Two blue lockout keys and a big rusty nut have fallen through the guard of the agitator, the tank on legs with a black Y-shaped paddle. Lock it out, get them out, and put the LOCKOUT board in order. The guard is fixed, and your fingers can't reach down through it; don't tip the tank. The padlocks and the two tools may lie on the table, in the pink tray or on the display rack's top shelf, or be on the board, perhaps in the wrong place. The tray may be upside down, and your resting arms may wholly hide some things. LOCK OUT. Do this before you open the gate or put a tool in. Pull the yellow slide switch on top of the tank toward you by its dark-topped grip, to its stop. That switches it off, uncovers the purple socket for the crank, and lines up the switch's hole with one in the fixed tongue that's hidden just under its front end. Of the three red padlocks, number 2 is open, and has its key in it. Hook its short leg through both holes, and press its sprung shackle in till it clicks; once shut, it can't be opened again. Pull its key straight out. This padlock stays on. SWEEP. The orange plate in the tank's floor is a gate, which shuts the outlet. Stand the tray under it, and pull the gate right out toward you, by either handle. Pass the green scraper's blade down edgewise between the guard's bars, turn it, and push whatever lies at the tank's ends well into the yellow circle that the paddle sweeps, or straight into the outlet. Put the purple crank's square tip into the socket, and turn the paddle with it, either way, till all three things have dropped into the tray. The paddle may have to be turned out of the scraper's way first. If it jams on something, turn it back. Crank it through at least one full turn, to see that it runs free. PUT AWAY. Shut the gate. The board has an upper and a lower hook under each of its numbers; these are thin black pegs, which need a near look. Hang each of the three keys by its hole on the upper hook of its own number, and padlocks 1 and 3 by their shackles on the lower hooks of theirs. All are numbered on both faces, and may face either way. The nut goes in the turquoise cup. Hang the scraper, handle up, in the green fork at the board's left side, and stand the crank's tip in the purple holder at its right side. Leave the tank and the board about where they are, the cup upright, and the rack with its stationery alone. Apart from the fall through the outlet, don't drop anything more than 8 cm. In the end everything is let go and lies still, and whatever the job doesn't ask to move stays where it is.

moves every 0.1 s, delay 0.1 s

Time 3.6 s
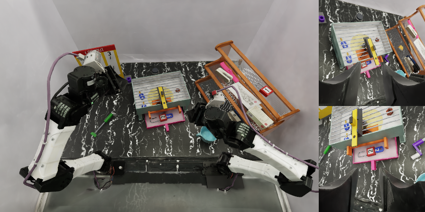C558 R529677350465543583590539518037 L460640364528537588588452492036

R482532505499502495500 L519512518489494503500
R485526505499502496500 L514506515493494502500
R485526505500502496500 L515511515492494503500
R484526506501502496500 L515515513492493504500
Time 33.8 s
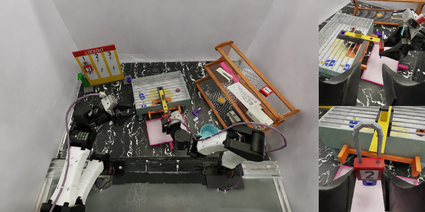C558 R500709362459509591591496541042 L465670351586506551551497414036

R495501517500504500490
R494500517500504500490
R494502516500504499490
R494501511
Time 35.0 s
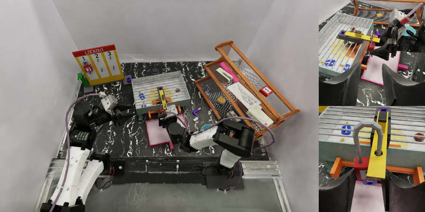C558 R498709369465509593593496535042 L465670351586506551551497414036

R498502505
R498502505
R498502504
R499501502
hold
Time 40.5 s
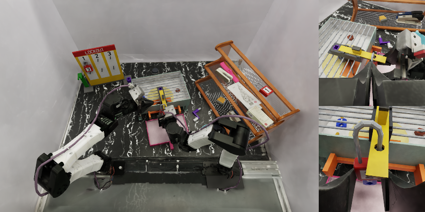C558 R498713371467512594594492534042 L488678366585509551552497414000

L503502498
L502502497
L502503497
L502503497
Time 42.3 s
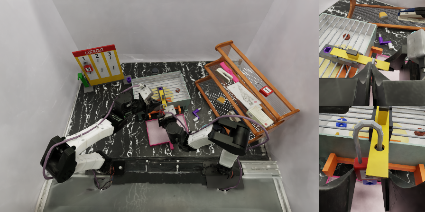C558 R498713371467512594594492534042 L497686371586510550551496414000

L519495510503499498500
L513493511503498498500
L510490511504498497500
L510492510503499497500
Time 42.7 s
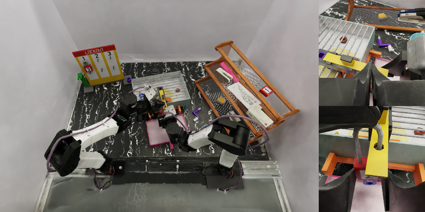C558 R498713371467512594594492534042 L501689372586510551551496414000

L510495509503499498500
L508496507503500498500
L506498506
L504500505
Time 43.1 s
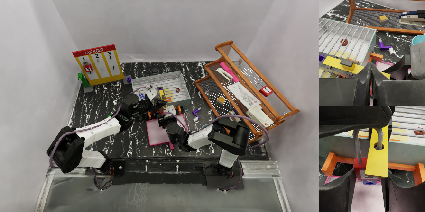C558 R498714371467513594594492534042 L503689374585508551552497414000

L503500504
L502500503
L502501502
L502502502
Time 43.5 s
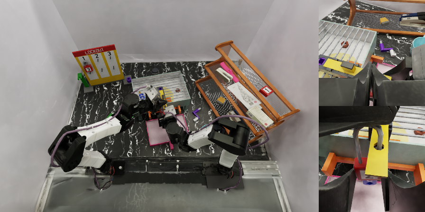C558 R498714371467513594594492534042 L504689374586507551552498414000

L501502502
hold
hold
R499496500 L500504500
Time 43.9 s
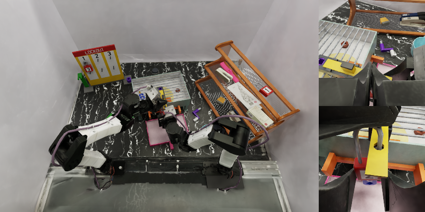C558 R498714371467513594594492534042 L504689375586507551552498414000

R499493500 L501509500
R499490500 L500514500
R499486500 L500518499
R499485501 L499516499
R498480501501500503490 L499515499
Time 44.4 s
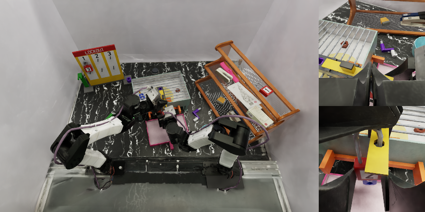C558 R499715370468515594593489534042 L504692375586506551552498414000

R497478502502500504490 L499514498
R496477501502499504490 L499516498
R495475502502499505490 L498519498
R495474502502499505490 L498520498498500502500
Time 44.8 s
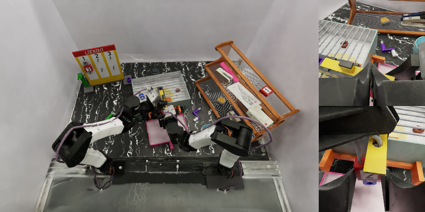C558 R500714370468516593593488534042 L505693375586504551552499414000

R495473503502500505490 L498521497497500502500
R494472503503500506490 L498521497496500503500
R494472504503501507490 L498521497496500504500
R494472504504501508490 L497521497495500504500
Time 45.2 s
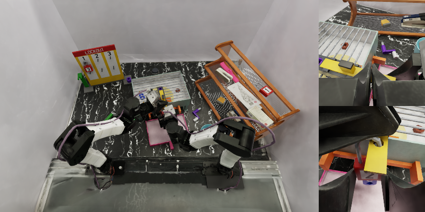C558 R500715369467518593593486535042 L505693376586501551551500414000

R494472504504501508490 L497521496495500505500
R494471504504501509490 L497520496495500505500
R493471504504501509490 L497520496495500505500
R494473504504501508490 L497520496495500505500
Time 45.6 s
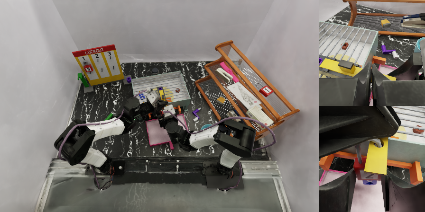C558 R499713370467517593593487535042 L505694376586501552552500414000

R496480503503501506490 L498518497495500504500
R496483503503500506490 L497520496494500505500
R496484502503500506490 L497521496494500505500
R496485502503500506490 L497521496494500505500
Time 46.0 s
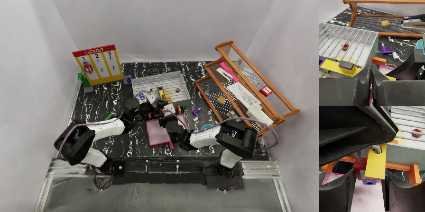C558 R499712370468517593593487535042 L505693376586500552552500414000

R496488502503500506490 L497512496493500505500
R496491502503500506490 L497503496493500506500
R496495502503500506490 L497494496493500506500
R498500502502500504490 L498487497493500506500
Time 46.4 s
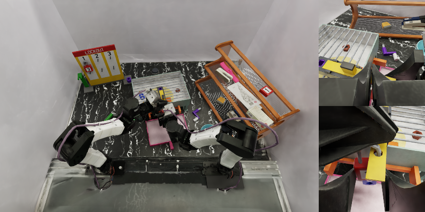C558 R498709370467514593593491535042 L504690376585500553553500415000

R500508501 L491486492494501505500
R502515500 L485487488495501504500
R502516500 L481482486497501502500
R502517500 L482479487
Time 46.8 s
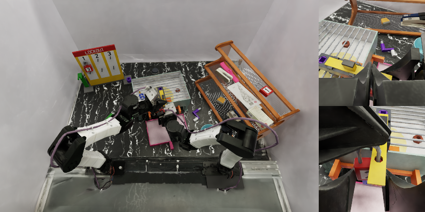C558 R498707370466512593593493535042 L502689373585508552553497415000

R502518500 L484479490
R502519500 L486478493502501498500
R503520499499500497490 L489476494504502497500
R503520499499500497490 L490475495505502496500
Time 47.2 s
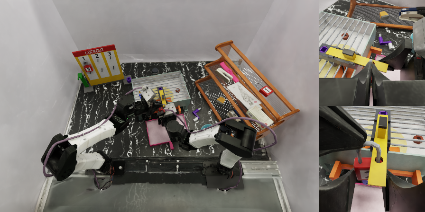C558 R497707371466510594594494534042 L497688370584513552553495415000

R503521499498500496490 L492473495506502496500
R504522498498500496490 L492473495506502496500
R504522498498500496490 L492472495506501496500
R504522498498500495490 L494472497507501495500
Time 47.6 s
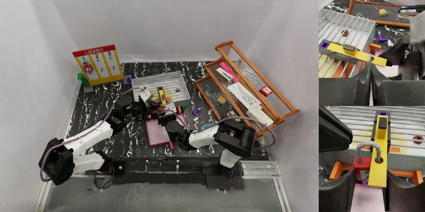C558 R497707371467510594594495534042 L495688368585514552553494415000

R504522498498500495490 L496473499507501495500
R504522498498500495490 L498475501507501495500
R504522498498500495490 L498477501507501495500
R504522498498499495490 L499476501507502495500
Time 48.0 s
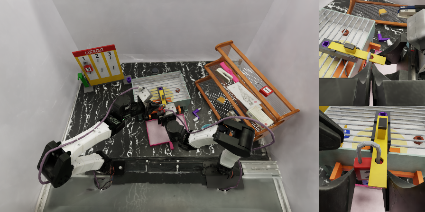C558 R497707371467508594594496533042 L494687368584514552553494415000

R504522497497499493490 L499475501507502495500
R505521497497498492490 L500476501507501495500
R505522497496499491490 L501478501507501496500
R505521497496499491490 L502482502506501497500
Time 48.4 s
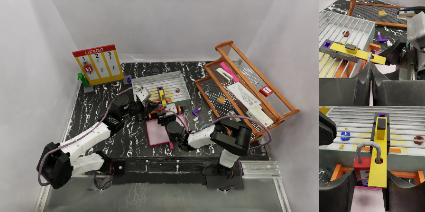C558 R497708371467507594594498533042 L493684367585511551552495415000

R504518498496499492490 L502486502504501498500
R504514498497499493490 L502490503503500498500
R503510499498500495490 L501492503
R503506499499500497490 L500495502
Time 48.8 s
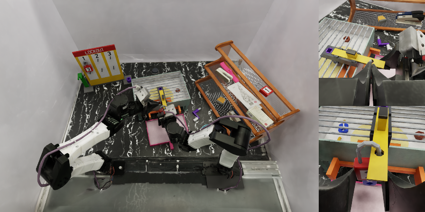C558 R498712371467511594594493534042 L494681368586507551551497414000

R502502500 L500499502
hold
hold
L500502501
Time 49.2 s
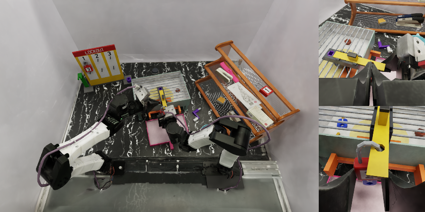C558 R498713370466512593593492535042 L494680368586506551551498414000

L500502501
L500502501
L500502501
L500503501
L500503500
L500502500
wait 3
R504500501500508500490
R509501502500516500490
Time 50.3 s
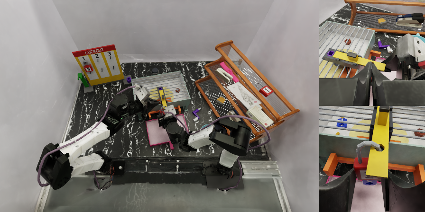C558 R498713370467512594594492534042 L494681368586506551551498414000

R511502502500522499490
R513503503500526499490
R509502503500522500490
R506501502500517501490
